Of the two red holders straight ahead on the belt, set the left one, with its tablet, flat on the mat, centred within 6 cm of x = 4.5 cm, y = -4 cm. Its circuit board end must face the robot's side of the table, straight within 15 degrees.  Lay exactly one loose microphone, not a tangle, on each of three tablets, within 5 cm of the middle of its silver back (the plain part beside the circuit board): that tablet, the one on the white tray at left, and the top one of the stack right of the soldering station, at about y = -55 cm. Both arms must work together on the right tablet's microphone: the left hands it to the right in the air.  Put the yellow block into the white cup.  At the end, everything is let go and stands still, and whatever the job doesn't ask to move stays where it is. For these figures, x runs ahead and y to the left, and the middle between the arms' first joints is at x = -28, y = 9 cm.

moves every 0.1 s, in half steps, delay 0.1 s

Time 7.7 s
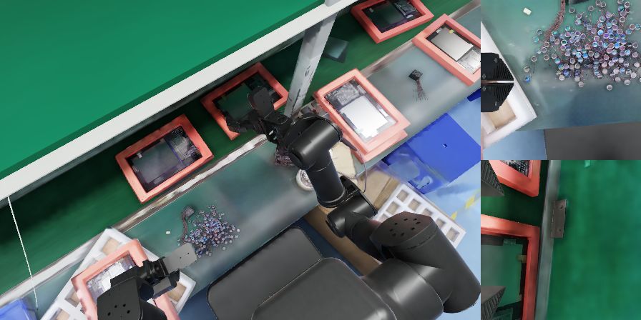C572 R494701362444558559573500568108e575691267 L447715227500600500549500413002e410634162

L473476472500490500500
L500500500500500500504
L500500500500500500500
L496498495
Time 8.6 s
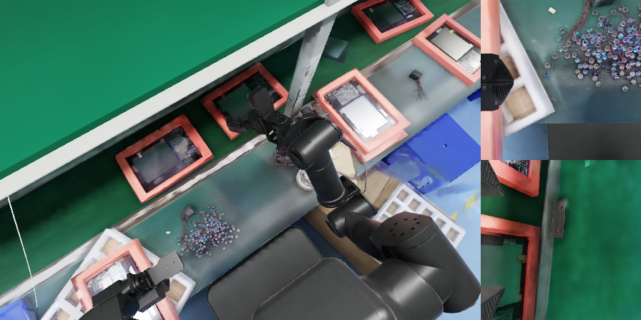C572 R494701362444558559573500568108e575691267 L443713222500600500556500417001e411632154

L534532537505478496512
L531532538505476496505
L530528532502480497500
L516518531503484499500e492492556
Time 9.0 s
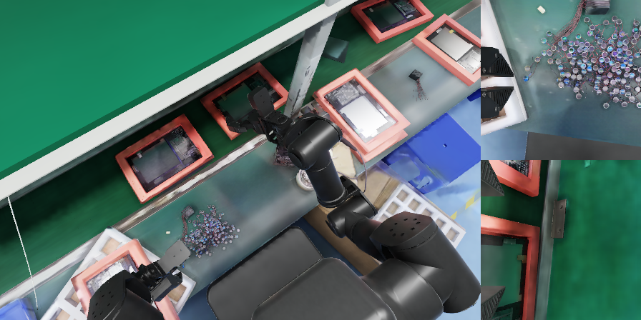C572 R494701362444558559573500568108e575691267 L449719227503600502567499426013e410638164

L507516527503488502500e495494539
L502518520502492501500
L505520508
L507518504501498498500
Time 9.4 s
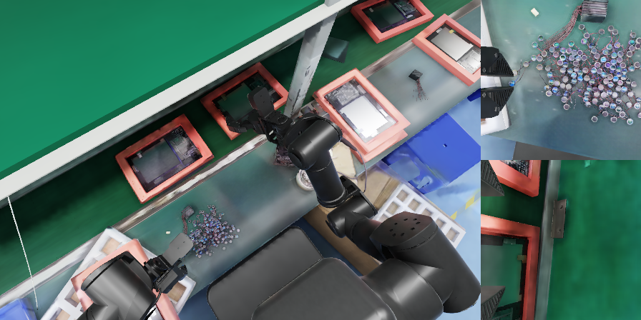C572 R494701362444558559573500568108e575691267 L451723231502600504573501431014e409638170

L508516502e499492506
L506516501500496500500e498486508
L499514502
L501512505
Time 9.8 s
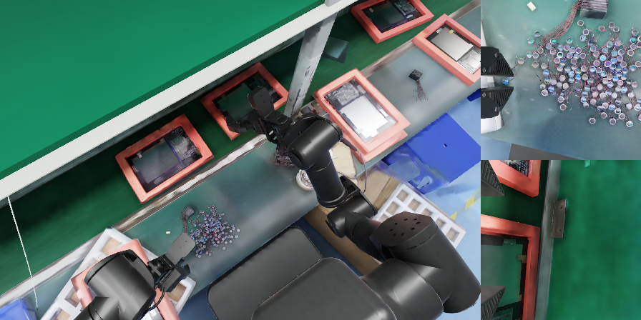C572 R494701362444558559573500568108e575691267 L452726231503600504574501433014e409637172

L502506504
hold
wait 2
L502510501
L504516500
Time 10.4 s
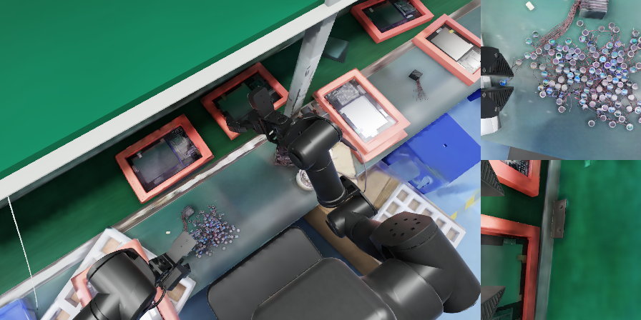C572 R494701362444558559573500568108e575691267 L452728232503600504574501433014e409638172

L505518499
L503512499
L500512500e498484503
L503514499e497482505
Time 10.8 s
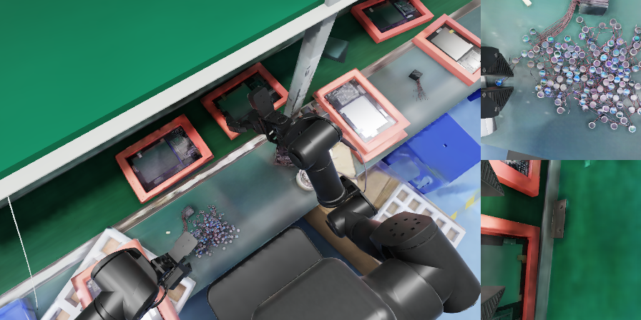C572 R494701362444558559573500568108e575691267 L453730232503600504574501433014e409639173

L498512499
L498510499
L500506500501500498495
L501502498501500498495
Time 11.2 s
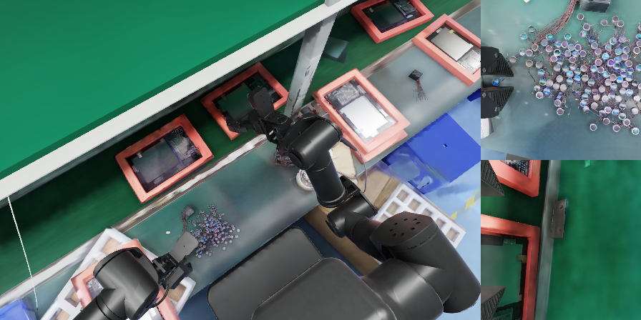C572 R494701362444558559573500568108e575691267 L453733232503600504574501433013e409637174

L499502497500500500493
L498502499499500502494
L498502499499498502495
L498502499500500500495
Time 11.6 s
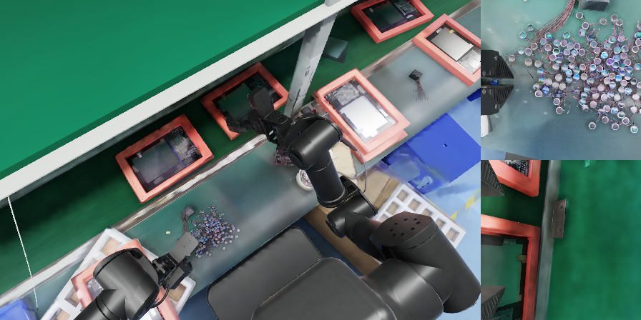C572 R494701362444558559573500568108e575691267 L453733232503600504574501433008e409637173

L498502499500500500495
L498502499500500500504
hold
hold
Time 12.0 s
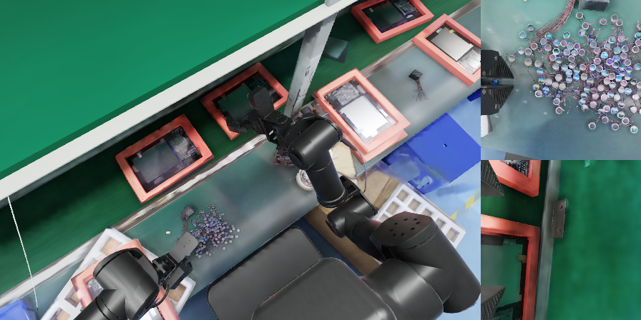C572 R494701362444558559573500568108e575691267 L453733232503600504574500433008e409637173

hold
hold
L499474502
L499448502
L481418496
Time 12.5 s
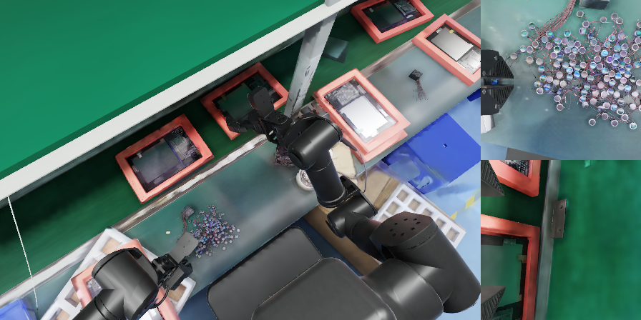C572 R494701362444558559573500568108e575691267 L454730231504600503574499433008e409635172

L466404482
L456424469502502501500
L451448465503504502500
L459464452500504500500
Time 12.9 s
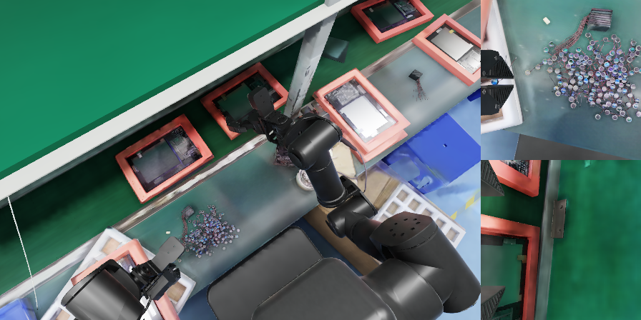C572 R494701362444558559573500568108e575691267 L447714227504600504574500432008e409628163

L457474451
L455484447500504500500
L456488441
L458496437
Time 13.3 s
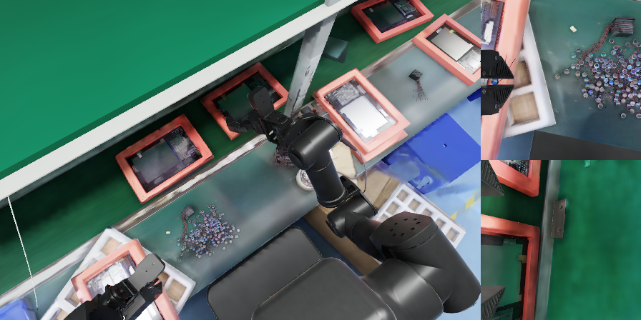C572 R494701362444558559573500568108e575691267 L436709218503600505571502430008e415627142

L456504441498500499500
L453508443
L470504465
L467506466498500499500
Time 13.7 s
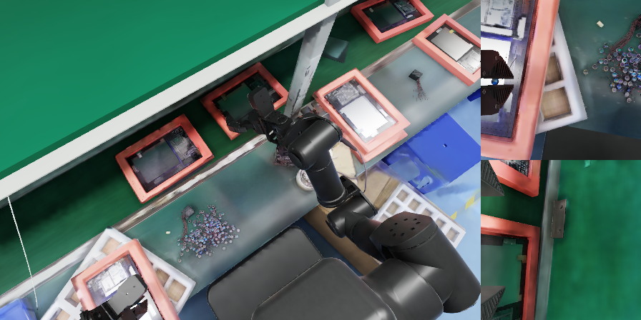C572 R494701362444558559573500568108e575691267 L428709208503600504571501429008e426629126

L461508460
L454510453
L465506465500500500500
L477516477
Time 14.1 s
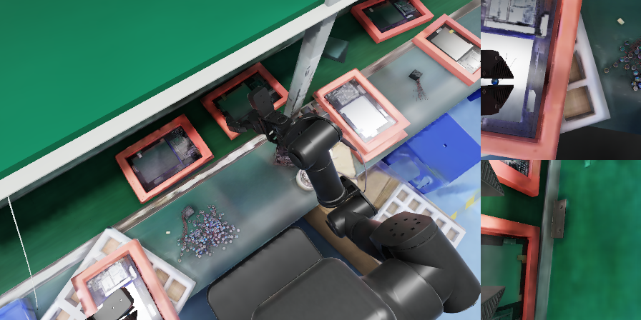C572 R494701362444558559573500568108e575691267 L421710201504600504570500428008e432628119

L486522484
L491524488
L494520491
L495516492
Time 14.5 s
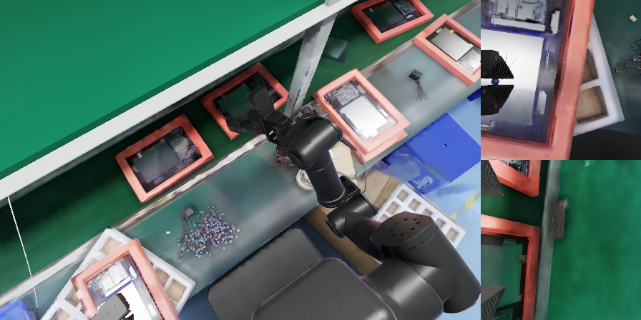C572 R494701362444558559573500568108e575691267 L418714198504600504570501428008e434628117

L496512495
L498512496
L498514499
L500512500
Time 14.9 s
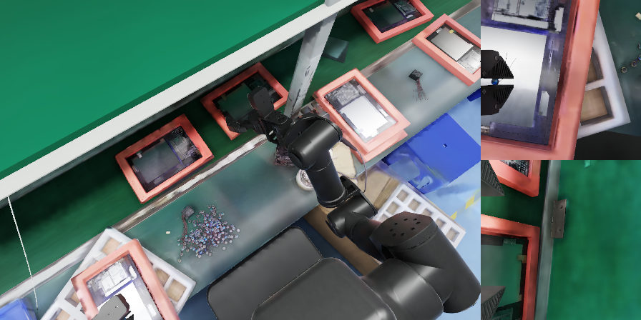C572 R494701362444558559573500568108e575691267 L417717197504600504570500429008e434628117

L500508500
L501506498
L500504500500502500514
L500502500500500500509
